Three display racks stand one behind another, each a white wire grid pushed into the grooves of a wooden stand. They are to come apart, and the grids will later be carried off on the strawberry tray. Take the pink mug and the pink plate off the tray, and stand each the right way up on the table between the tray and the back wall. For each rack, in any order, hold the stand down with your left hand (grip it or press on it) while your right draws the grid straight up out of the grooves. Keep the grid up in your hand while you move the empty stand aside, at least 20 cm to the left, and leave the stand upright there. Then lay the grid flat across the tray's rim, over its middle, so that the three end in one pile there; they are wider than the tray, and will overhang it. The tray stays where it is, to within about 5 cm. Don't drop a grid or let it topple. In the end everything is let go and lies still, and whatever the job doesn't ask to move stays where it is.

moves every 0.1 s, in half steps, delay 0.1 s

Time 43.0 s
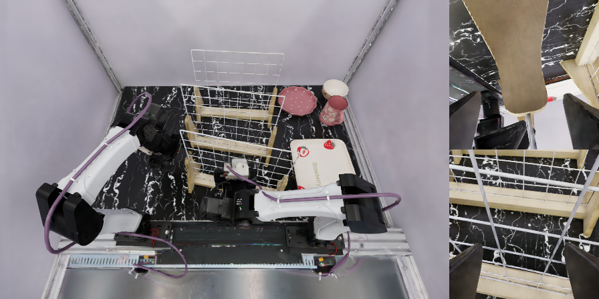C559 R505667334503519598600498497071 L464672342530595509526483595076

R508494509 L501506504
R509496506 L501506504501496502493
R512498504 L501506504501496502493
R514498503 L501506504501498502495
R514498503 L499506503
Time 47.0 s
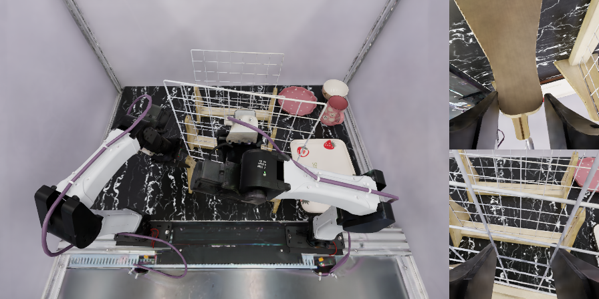C559 R506621335503521598600497498048 L465672343530594513523480595041

R493480500507500503490 L498516497495500503500
R494482499507500503490 L498516497493500504500
R493484500506500505490 L498516497493500504500
R493484500506500505490 L498516497495500503500
R493484500506502505490 L498516497495500503500
R493484500506500505490 L498516497493500504500
R494484502506502505490 L498516497493500504500
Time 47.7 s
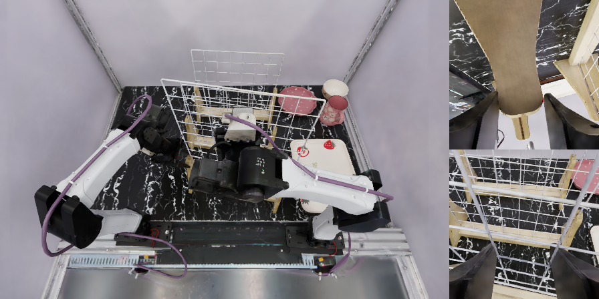C559 R505619335503521598600495498048 L465672343530594513523480595041

R497488502506502505490 L498516497493500504500
R497490502505502504490 L498516497495500503500
R498492501507502503490 L498516497495500503500
R499492503507502503490 L498516497495500503500
R499494503 L498516497493500504500
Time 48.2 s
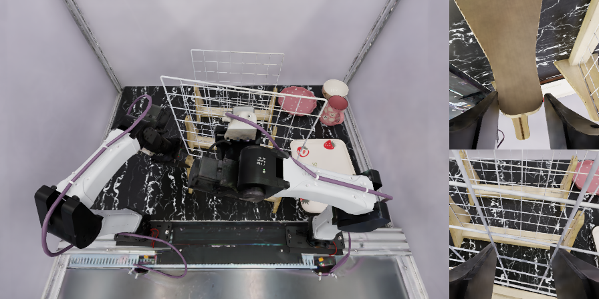C559 R505618335504520598600497497048 L465672343530594513523480595041

L498516497493500504500
L498516497493500504500
L498516497493500504500
R502506499 L498516497493500504500
R503506498 L498516497493500504500
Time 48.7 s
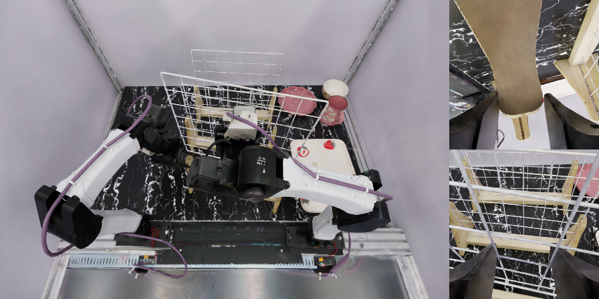C559 R505617336504518598600499496048 L465672343530594513523480595041

R503506498 L498516497495500503500
R503502498 L498516497495500503500
L498516497493500504500
L498516497493500504500
L498516497493500504500
L498516497493500504500
L498516497493500504500
L498516497493500504500
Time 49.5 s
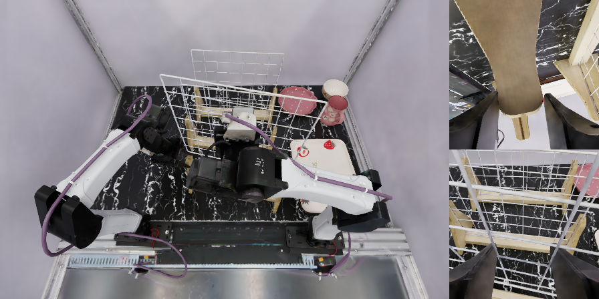C559 R505618336504518598600498496048 L465672343530594513523480595041

L498516497493500504500
L498516497493500504500
L498516497493500504500
L496500498496500501490
L494486499496500498490
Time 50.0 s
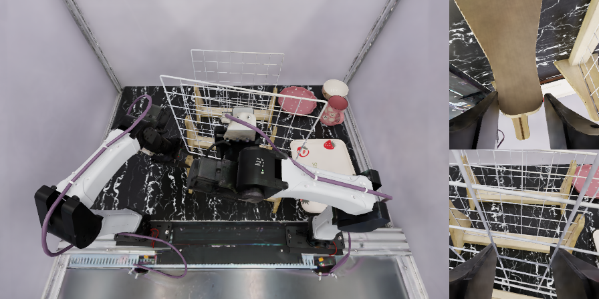C559 R505618335504518598600497496048 L465672343530594513523480595041

L478472500497500495490
L463460499497500492490
L434460499498500494490
L420460499500502493490
L439462496503506491490
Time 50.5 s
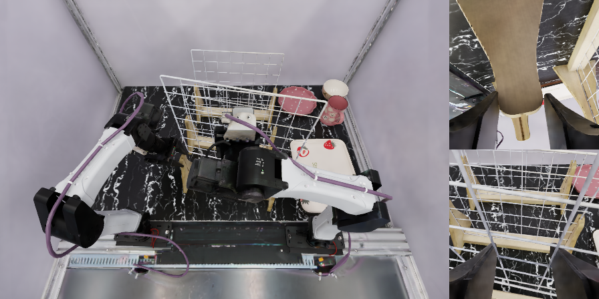C559 R505618335504518598600497496048 L455672344528595511520483596041

L441462492505508489490
L440462490505510489490
L438462491505510489490
L432462493507510488490
L432464493507512488490
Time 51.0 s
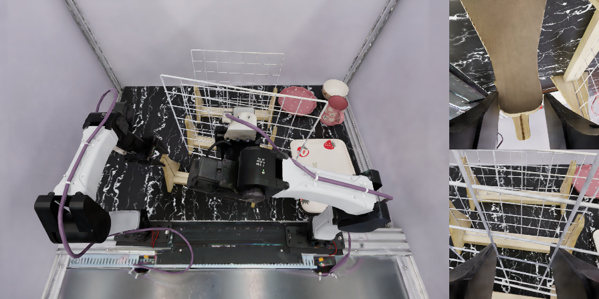C559 R505618335504518598600497496048 L440671344528595511518484597040

L439466496505512487490
L436468498507512488490
L434468499507514488490
L438468498507512488490
L434470499508512490490
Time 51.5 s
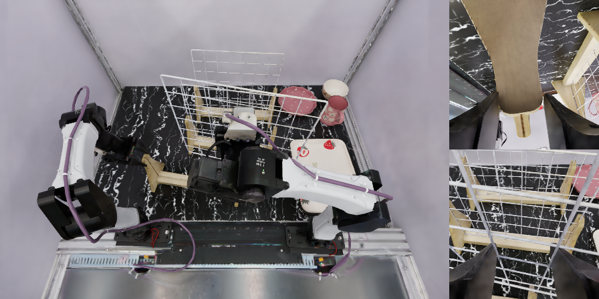C559 R505618335504518598600497496048 L424671344529595510518484597040

L431470498509512489490
L438470498508512490490
R520504515492504498490 L437480499509510492490
R542508530484510498490 L438490498508510494490
R564512541476514497490 L454496497509510496490
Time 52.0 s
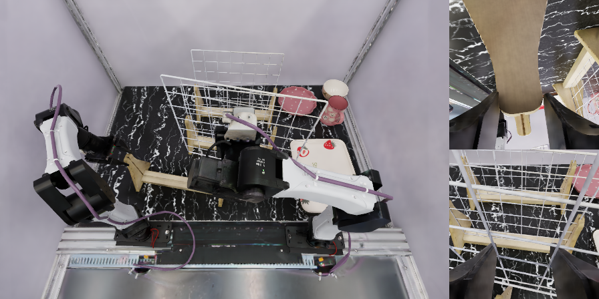C559 R506618336504519598600498496048 L411671344530595510519484597040

R583514548472516495490 L471498500509508499490
R587514543468514495490 L485500503511508502490
R561512526473506496490 L488500503509508503490
R560518520473504496490 L489500502509508503490
R561522519471504496490 L489500502509508503490
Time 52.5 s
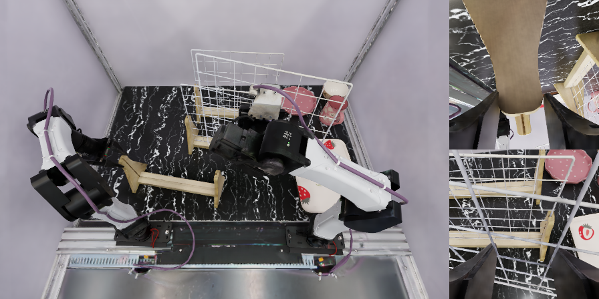C559 R522618345516532593599496484048 L407672343532594510519483597040

R572528524466506496490 L489500502509508503490
R562528521471506496490 L489500502509508503490
R561530512469502497490 L489500502509508503490
R561532504468500500490 L489500502509508503490
R572536507464502500490 L489500502509508503490
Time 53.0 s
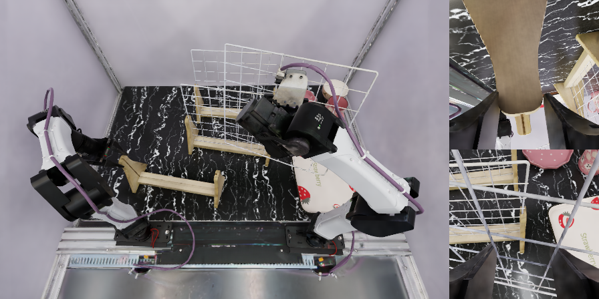C559 R537619349522545586597495477048 L407672343532594510519483597040

R559534506468500500490 L489500502509508503490
R557534498468498502490 L489500502509508503490
R553538493467494505490 L488500503509508503490
R564540491464496508490 L489500502509508503490
R552534491468494507490 L489500502509508503490
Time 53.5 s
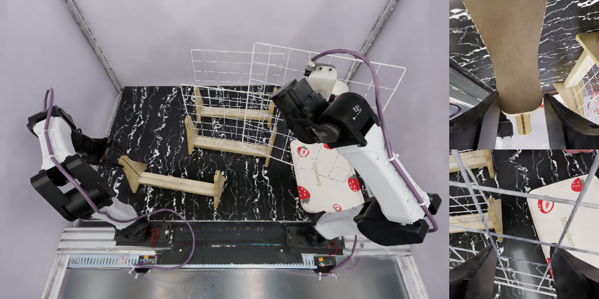C559 R552621349526557578596495471048 L407672343532594510519483597040

R545532484471490510490 L488500503509508503540
R543534481470488513490 L488500503508506504540
R552538477470488516490 L489498502507504503535
R541532482474488515490 L496494498500500500506
R531536479475482517490 L502494496
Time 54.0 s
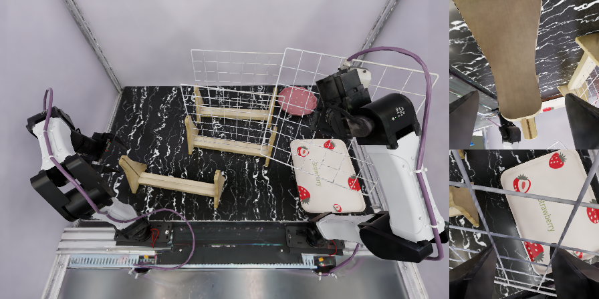C559 R571624343527570566594497465048 L405673344530594513524479595082

R528542481475478520490 L505494497
R539548479474478522490 L503494498
R527538489479478519490 L503494498
R515550504477472520490 L503494498
R510564522473466521490 L503494498
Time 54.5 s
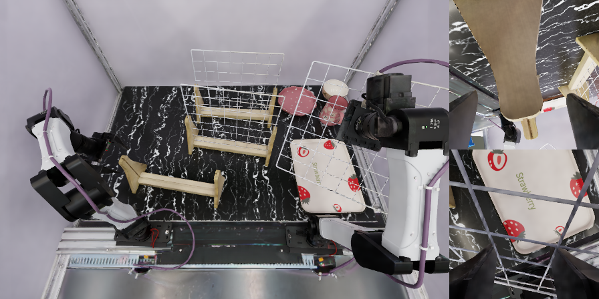C559 R583629336522579557594499465048 L405673344530594513524479595082

R521582531467468522490 L502494499
R515564536476474519490 L501496502
R508568543476472519490
R507574546476472519490
R514582549473474521490
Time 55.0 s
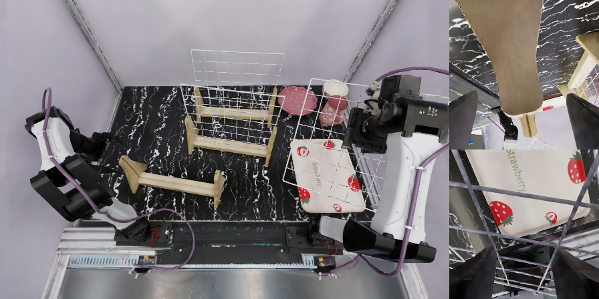C559 R589640336512590541596500473048 L406672344531594512523480595082

R521594549470478520490 L500490500
R523598548471478522490 L499480498
R521596541475478524490 L498472497
R516598538475480524490 L501466494502500499500
R512602535475480527490 L505464494
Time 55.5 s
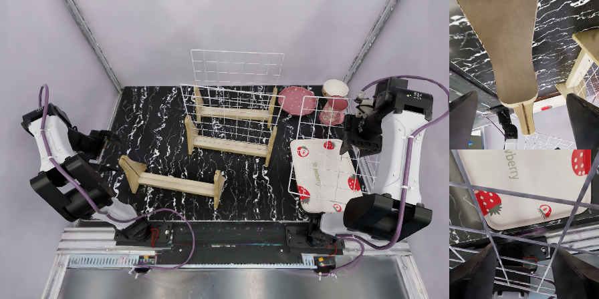C559 R596656339504598520598500480048 L405668344530595514523479595082

R506608534475480527490 L507462493500500500500
R500582529484484526490 L507472493
R496584527484484523490 L526480499504498502500
R494586526484484523490 L545486506507496503500
R492602527480484523490 L560484510511494505500
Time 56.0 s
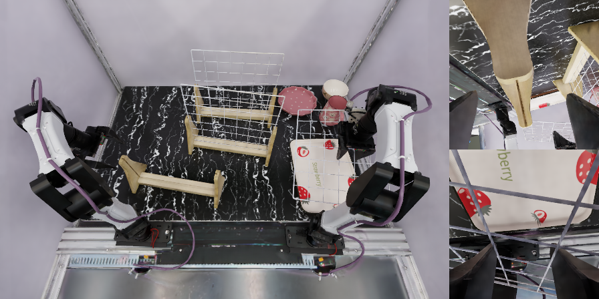C559 R599670343498600507599503488048 L407663344528595515522478595082

R489596522480486523490 L553488510511494505500
R490598517480488523490 L557494519513492501500
R491596511481488522490 L562500531514490500500
R490606507477486523490 L577500539516490499500
R488594501479488522490 L566498537516492499500
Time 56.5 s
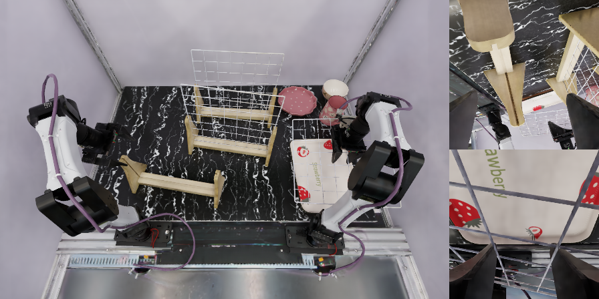C559 R601686346493600494600507494048 L420660346526594521521474594082

R488592496480490521490 L553500553515490497500
R484582491483490521490 L541508564509490496500
R484578487483492521490 L538514571507492496500
R484576484482492520490 L534516568504494495500
R482564484484494518490 L523512559505494497500
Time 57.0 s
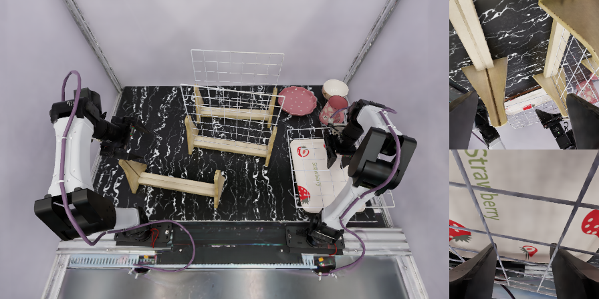C559 R602698347489598485599511498048 L430659353527593525518470594082

R482552484488496518490 L515508555506494498500
R479544483490498517490 L512506550507498500500
R478540481490500517490 L510504547507500503500
R477540480490500517490 L508506543507500503500
R475540478490500517490 L508506540507500503500
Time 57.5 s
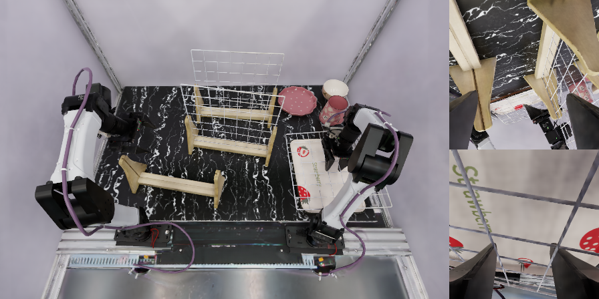C559 R602703348489598484599511500048 L433661358527593524516471595082

R475540478488500518490 L509506538507502503500
R475538478488500518490 L509504538507502503500
R475534478488500518490 L506504534507502503500
R477530480491500518490 L503504529508502502500
R478528481492500517490 L501502523508502502500
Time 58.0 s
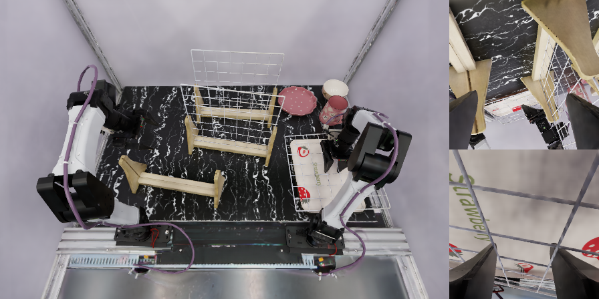C559 R602705347489598482599511500048 L434661361527593523515472595082

R477526484492500517490 L502502521508502502500
R477526484492500517490 L502502521506502501500
R477526484492502517490 L502502521506502501500
R480522485493502514490 L502502518506502501500
R482514491496502512490 L502502513
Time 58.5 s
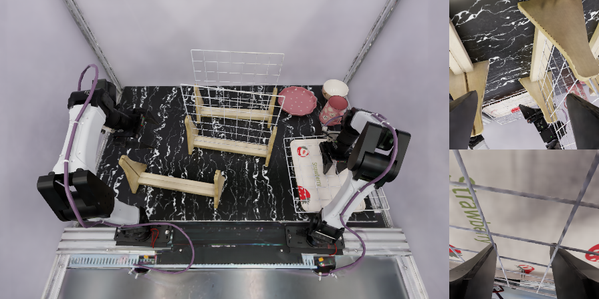C559 R600708345485597480599516500048 L434662363527593524516471594082

R489504495499502506490 L500500507
R497500495
R498500497
hold
hold
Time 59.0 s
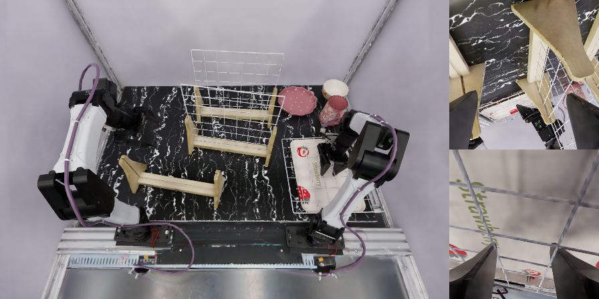C559 R599709345482596480598518500048 L434662364527593526516469594082

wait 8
R501502497
R501506497
R501508497
R499510498
R500508500500500500514
R503508501499498498514
R503508501499498498514
R502506503
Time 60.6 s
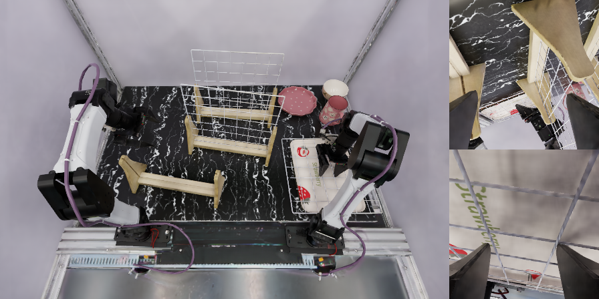C559 R599709344482596479598518500060 L434662364527593526516469594082

R501506504
R501506504
R501504504
R499478506
R498452508503500498500
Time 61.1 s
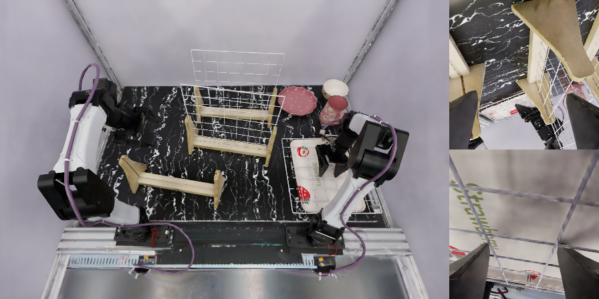C559 R599710344482596478598518499061 L434662364527593526516469594082

R480430516516500492500
R466410528530498484500
R464414529535498484500
R452414525540498485500
R447426522541502486500
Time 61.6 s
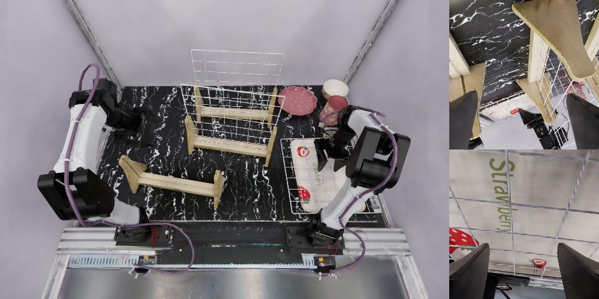C559 R594699347489599490599511504061 L434662364527593526516469594082

R454448517534504489500
R447442522542502491500
R446436524548504492500
R456448520542504494500
R448440523549502493500
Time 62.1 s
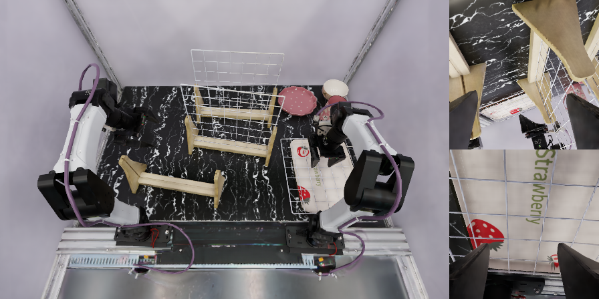C559 R584689347494599509600505507061 L434662364527593526516469594082

R445438525553502496500
R454454521544502497500
R449444525549502498505
R447442529555502499505
R434438528561502497506
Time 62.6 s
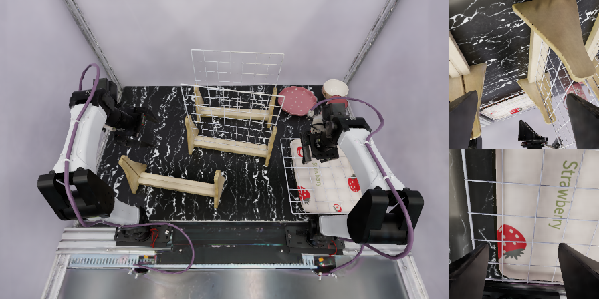C559 R574682347496595531600501509065 L434662364527593526516469594082

R425428532568500500500
R427426545572506499500
R429430553570510501500
R427432559570512501500
R427430564572516502500
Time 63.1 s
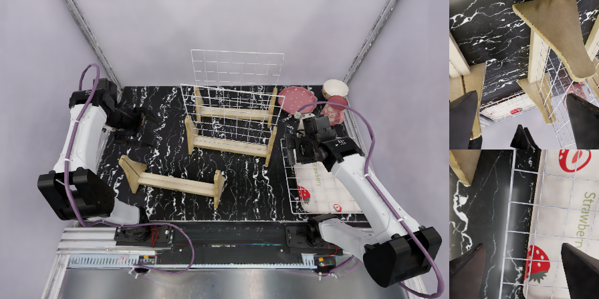C559 R560675348496582558599495515068 L434662364527593526516469594082

R453436559558518504500
R452434557562520506505
R444430557566520508505
R452440547556516508500
R440438543560516510500
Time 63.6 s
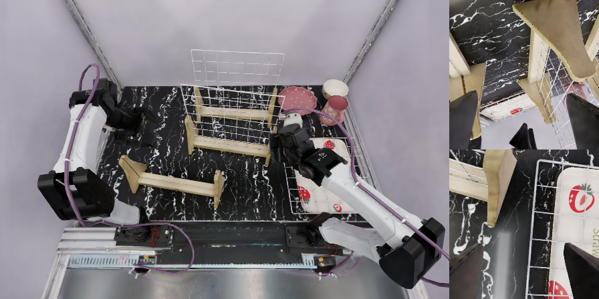C559 R545670354498561579598487513072 L434662364527593526516469594082

R438436544563522511500
R448448538553520510500
R437446535551518511500 L509504513
R439436542553522517500 L516510528497500499500
R432436539555522516500 L520512537
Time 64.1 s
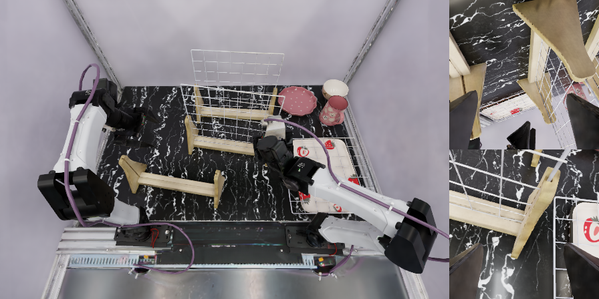C559 R535667359503540591599484504072 L435662364527593525517470594082

R419444538550520517500 L529518557497500499500
R423444540547520519500 L533512574503498501500
R421442544545520520500 L540508587506498501500
R437434538539518522500 L532504575507498500500
R433430541538516525500 L532504575507496500500
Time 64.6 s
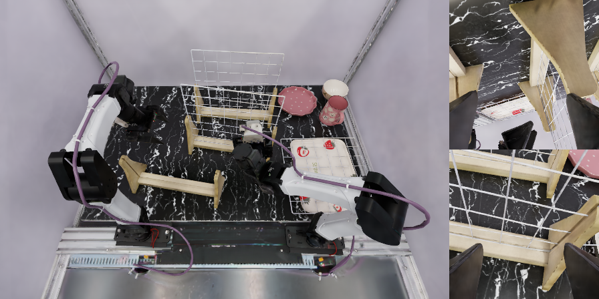C559 R519670364508524597598481496072 L442669373528595516519478596082

R435428539538516527500 L529504572506496498500
R432438539534514525500 L532502572506496498500
R438448533530512523500 L532504568506498498500
R451444524526510524500 L525500555506498498500
R460444520523510523500 L520496547507498500500
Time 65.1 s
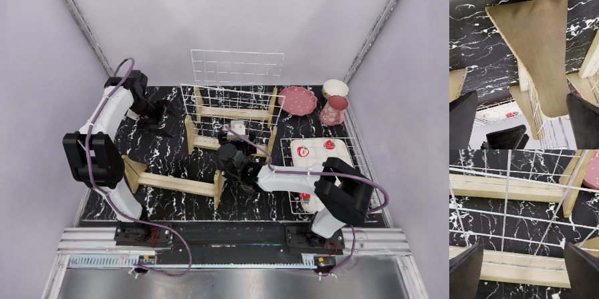C559 R509669370513512598598486489072 L447673381528595514519480596082

R467448515522508521500 L518492544507498500500
R470454516518508519500 L515492540507498500500
R473462514516506516500 L516492538507498500500
R472460512514506517500 L512494533506498498500
R473460511514504517500 L514494531506498498500
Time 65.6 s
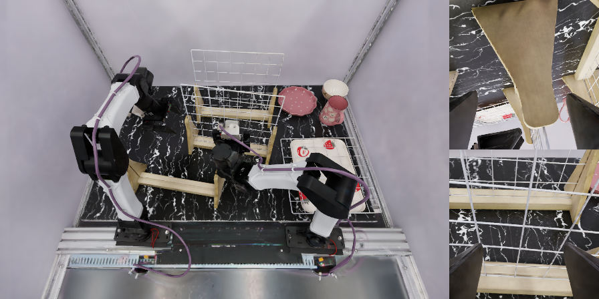C559 R506669372516507598598489485072 L449674385528595513520481596082

R472462509514504517500 L514492534506498498500
R477464509513504515500 L513492530508498497500
R480462506512502514500 L511490527509498499500
R483458504510502515500 L507488522509498499500
R485456503510502515500 L506488520507498500500
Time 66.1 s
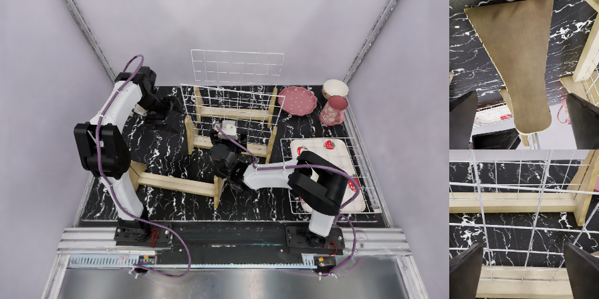C559 R504669374517505598598490484072 L451675387528595513519481596082

R485458503510502515500 L505488518507498500500
R485460503510500515500 L505488518507498500500
R487466502508500512500 L505488518506498498500
R493478500504500507500 L503492515
R497488499 L501496509
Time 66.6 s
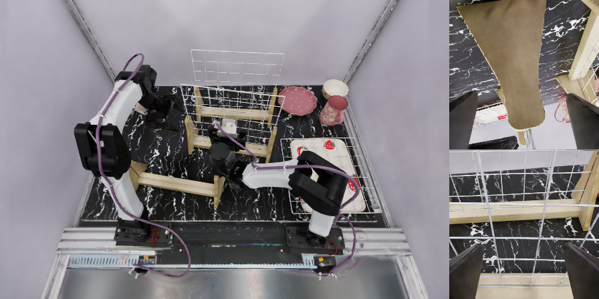C559 R502665374517503598598496483072 L451674389528595515518479596082

R499496498
hold
hold
R500500522 L520498494
R500500543 L540494487
R500502550 L546494486500502500494
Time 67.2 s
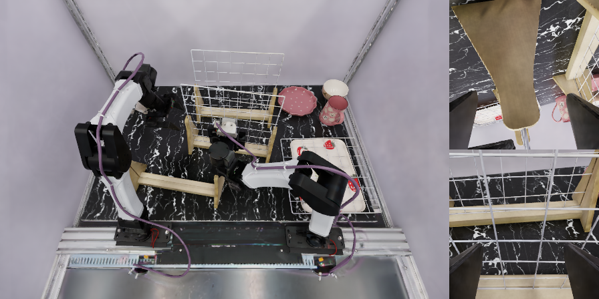C559 R501663375518502598598499482072 L453674389528595516518478596082

R503510551 L541494486500500500494
R503518537497498495500 L522494490500498500494
R500516524497496495500 L510494493
R497514517497496495500 L503494493
R498514516497496495500 L501494494
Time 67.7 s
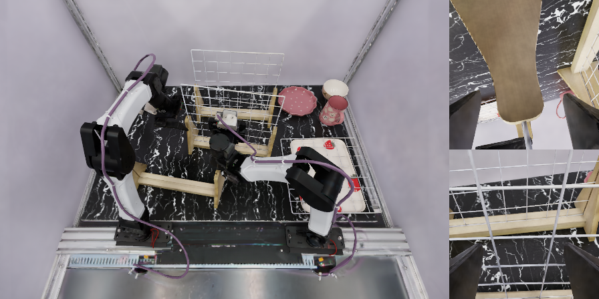C559 R502663380519501598598500481072 L460674388529594515519479596076

R499514513497496495500 L498494494503498501493
R500516510497496495500 L498494494503498501493
R500516510497498495460 L498494494503500501461
R501516509497498495460 L496496491501500502465
R501516509497498495460 L498496489501500502476
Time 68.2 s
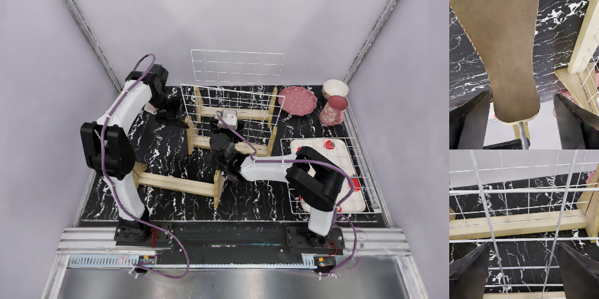C559 R502662381519501598598500481055 L460674388529594515518479596051

R497516507497496495460 L498494494503500501493
R497516507497496495460 L498494494503500501493
R497516507497498495460 L499496496500500500493
R499516506497498495490 L502502496500502500505
R501516502 L505510497
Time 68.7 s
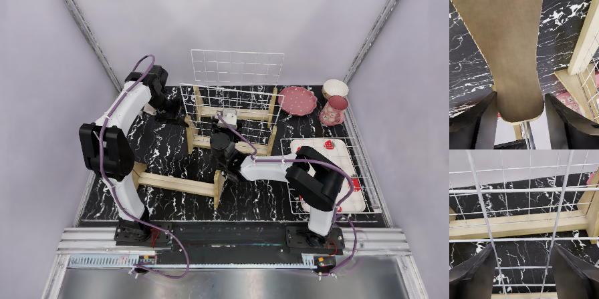C559 R502662381518501598598500482049 L460674388529594516517478596042

R503502501 L505510497
R503488501 L505510497
R504470499 L505510497
R504454499 L505510497
R506432498 L505510497
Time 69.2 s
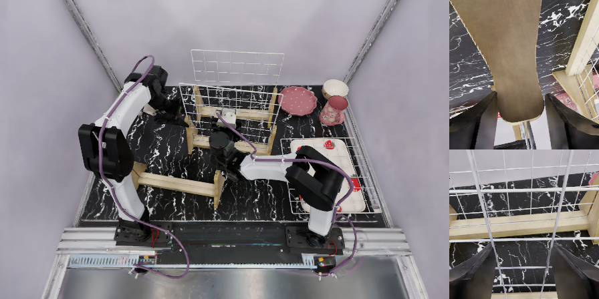C559 R501662382517502598598499483049 L460674388528594517516478596043

R507410496 L504510495
R507386493 L504510495
R509364492506500505490 L504510495
R510370490508500509490 L504510495
R512352489511500512490 L504510495498506501500
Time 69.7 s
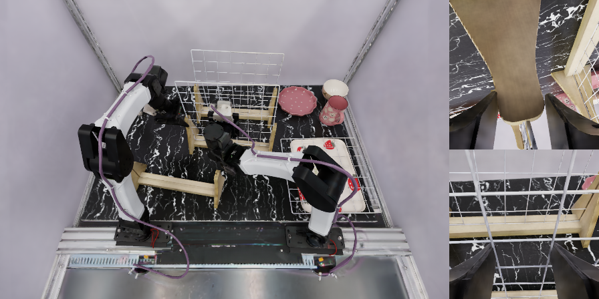C559 R500655383518506598598491483049 L460674388528594518515477596043

R513348487511500512490 L504510495498506501500
R511356488511500512490 L502510496
R514346485512500514490 L501510494
R516342484513500515490 L501510494
R518356483514500517490 L501510494
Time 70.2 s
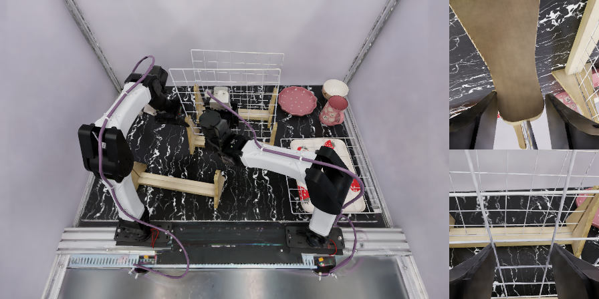C559 R499644384518507598598487484049 L460674388529594518517476596043

R521354481516500520490 L501508494
R523372480515502522490 L498508494
R521376481515502522490 L497508495
R519380482516502523490 L493510497
R519384482516502523490 L492508498495496503500
